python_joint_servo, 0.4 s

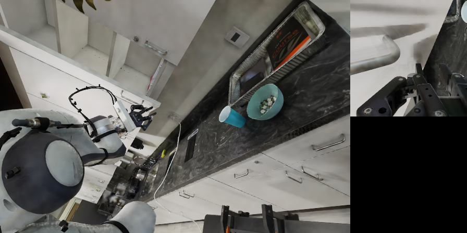R joints -92 49 127 -142 -94 122 -6, 539 162 469, 80 -5 -60, -59 6 -80, 30. Camera 70 -543 529, 57 80 -20, 25 -40 -88
arm.servo_j([-1.613, 0.861, 2.212, -2.477, -1.637, 2.128, -0.111])
arm.gripper.move(0.030)

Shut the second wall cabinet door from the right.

arm.servo_j([-1.542, 0.892, 2.049, -2.336, -1.684, 2.277, -0.295])
